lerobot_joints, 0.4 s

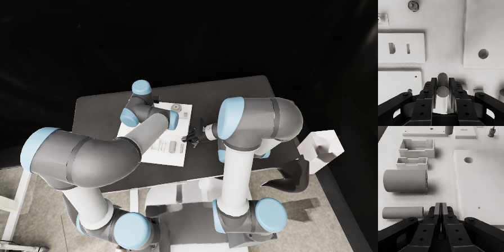R joints -187 -62 140 -176 -38 -80, 437 29 27, 18 77 -61, 98 -22 1, 1. L joints -201 -77 116 -125 -90 -8, 497 197 86, -7 3 -100, -23 -97 -1, 15. Camera -118 43 1085, 51 -3 -86, -10 -99 -2
{"right_j1.pos": -186.6, "right_j2.pos": -62.4, "right_j3.pos": 140.0, "right_j4.pos": -175.7, "right_j5.pos": -38.3, "right_j6.pos": -80.4, "right_grip.pos": 1, "left_j1.pos": -201.5, "left_j2.pos": -77.2, "left_j3.pos": 115.8, "left_j4.pos": -124.6, "left_j5.pos": -90.2, "left_j6.pos": -8.4, "left_grip.pos": 18}

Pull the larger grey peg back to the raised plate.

{"right_j1.pos": -186.7, "right_j2.pos": -62.3, "right_j3.pos": 140.0, "right_j4.pos": -175.6, "right_j5.pos": -38.6, "right_j6.pos": -80.4, "right_grip.pos": 0, "left_j1.pos": -208.3, "left_j2.pos": -71.6, "left_j3.pos": 109.0, "left_j4.pos": -120.2, "left_j5.pos": -90.2, "left_j6.pos": -15.1, "left_grip.pos": 0}
